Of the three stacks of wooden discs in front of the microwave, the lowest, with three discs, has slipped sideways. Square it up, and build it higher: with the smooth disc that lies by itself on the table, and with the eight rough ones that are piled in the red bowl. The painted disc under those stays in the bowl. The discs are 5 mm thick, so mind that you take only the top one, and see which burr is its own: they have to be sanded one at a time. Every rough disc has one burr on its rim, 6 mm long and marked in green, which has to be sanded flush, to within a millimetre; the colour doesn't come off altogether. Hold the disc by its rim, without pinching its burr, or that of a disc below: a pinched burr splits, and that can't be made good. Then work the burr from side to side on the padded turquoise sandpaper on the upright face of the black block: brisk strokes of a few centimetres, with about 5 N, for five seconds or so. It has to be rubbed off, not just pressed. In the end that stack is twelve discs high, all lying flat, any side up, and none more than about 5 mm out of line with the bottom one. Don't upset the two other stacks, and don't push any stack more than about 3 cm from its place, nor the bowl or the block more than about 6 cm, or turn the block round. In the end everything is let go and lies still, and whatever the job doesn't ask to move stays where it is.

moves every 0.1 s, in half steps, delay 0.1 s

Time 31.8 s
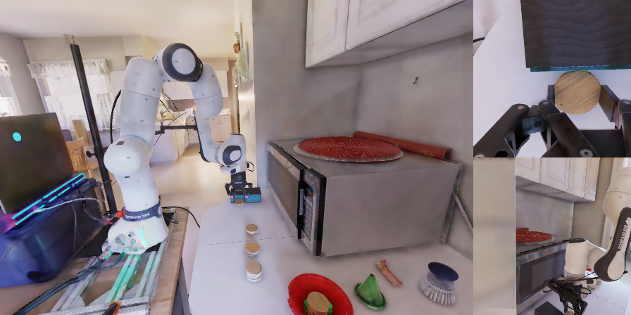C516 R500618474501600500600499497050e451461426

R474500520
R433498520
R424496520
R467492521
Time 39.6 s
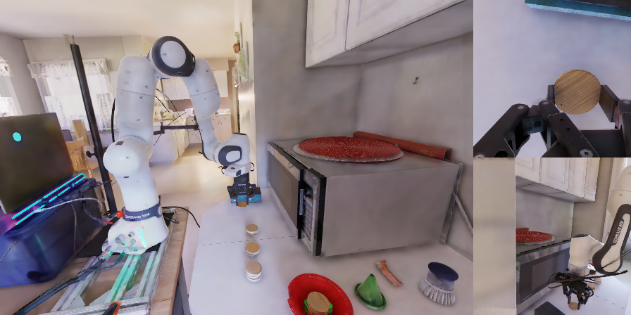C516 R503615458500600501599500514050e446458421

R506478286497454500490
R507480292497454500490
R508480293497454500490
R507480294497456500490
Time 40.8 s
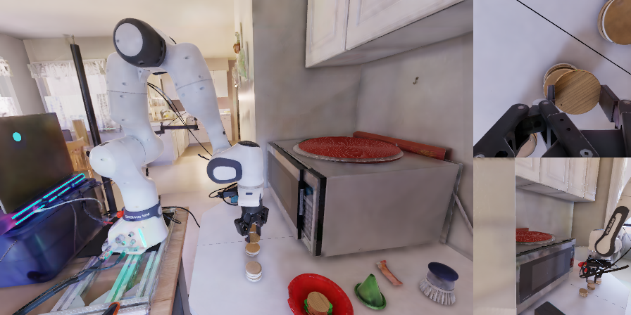C516 R510614398502600501580498560050e444455403

R492526479
R492520479
R492514482
R492510482
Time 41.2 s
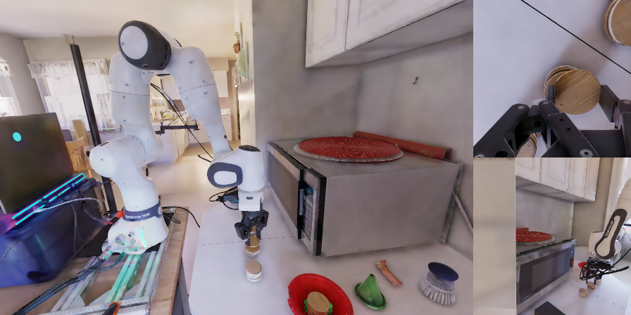C516 R510617398502600501580498561050e447457401

R489508482
R489508482
R489508482
R489506485
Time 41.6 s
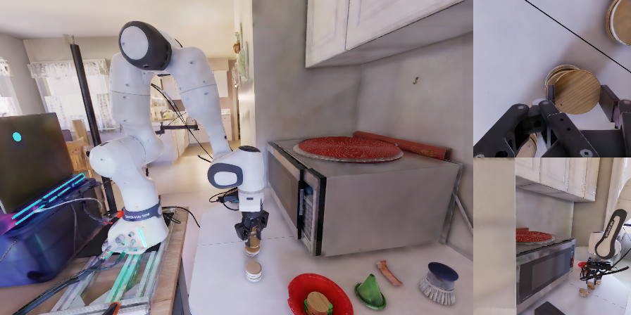C516 R510617397502600501579498561050e447457401

R493504490
R497502494
hold
hold
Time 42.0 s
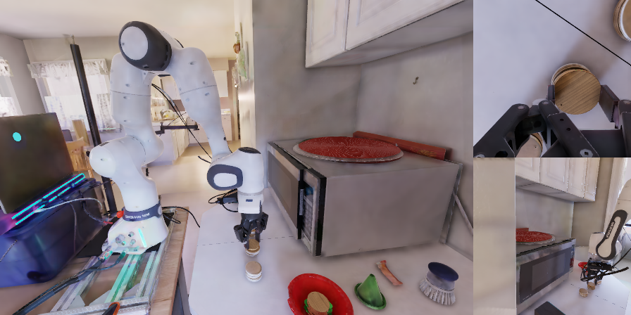C516 R509618396501600500580499561050e448458401

hold
hold
hold
hold
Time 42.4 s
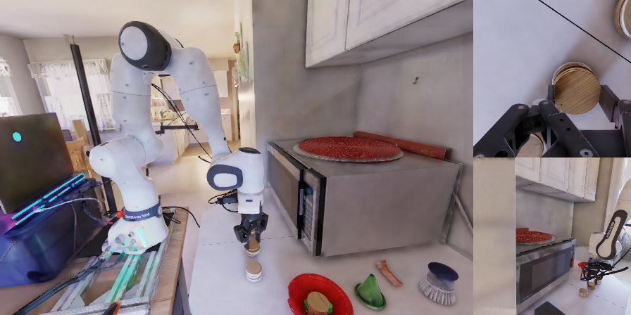C516 R509618395501600500580499560050e448458400

hold
hold
R497500503501500501515
R499498501501500501515
R499498501501500501515
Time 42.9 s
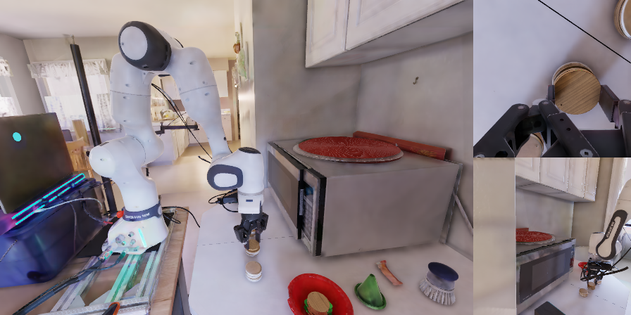C516 R509618396501600500580500560054e448458400

R500498500500500500506
R500486500
R500474500
R506440484500490500500
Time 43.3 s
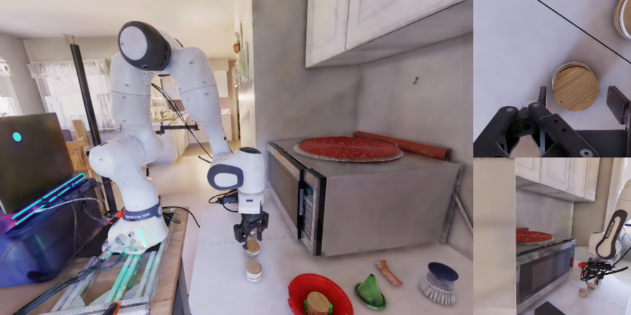C516 R509618396500600500580500560065e447457400

R513408468500482500500
R532410421500472497500
R550426380500466497500
R563456354500462497500
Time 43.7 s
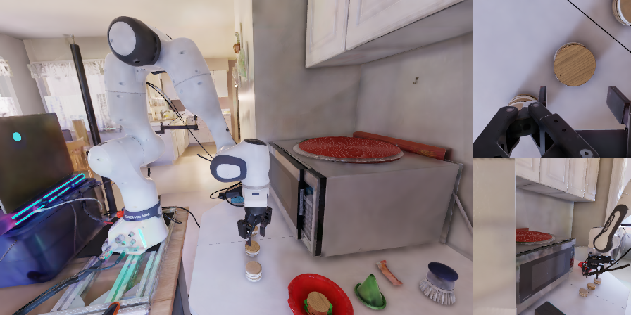C516 R513609389500600500574500568065e442455400

R575482344501462499500
R594500350503460500500
R612512361503460503500
R622518373503460503500
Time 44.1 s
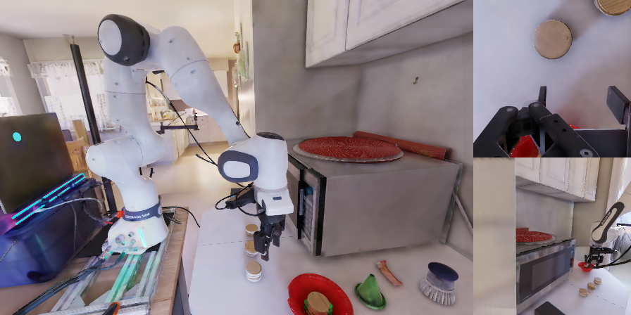C516 R523603366501600499560500580065e443456394

R629522380501460501500
R616530395501464501500
R599536409501468501500
R571540438500478503500
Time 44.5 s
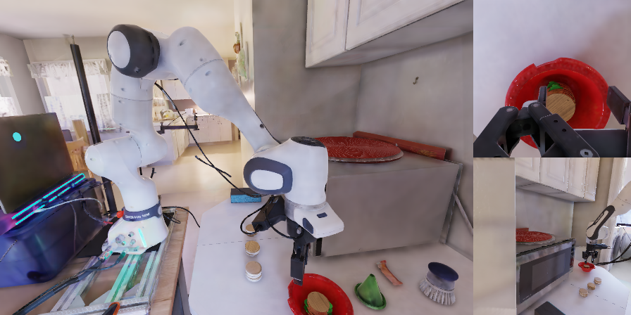C516 R539604349501600500545499590065e453464385

R548542460499484501500
R529532480499490501500
R517518491499492501500
R511508494497494500500
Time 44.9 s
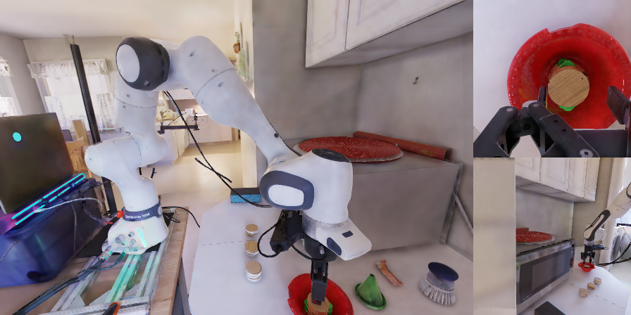C516 R545609343500600501539499592065e459471380

R508500497
R506500497
R504500498
R504500498
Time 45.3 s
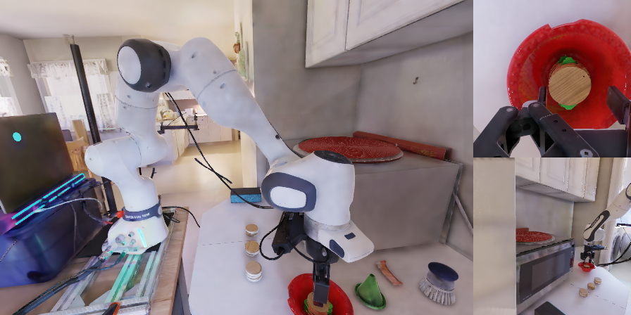C516 R546609342500600501538499593065e460472379

R504500501
hold
hold
hold
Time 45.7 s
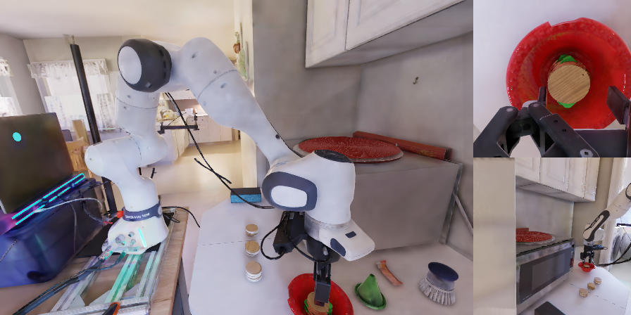C516 R546609343500600500536500593065e460472379

R500502497
R498502496
hold
hold
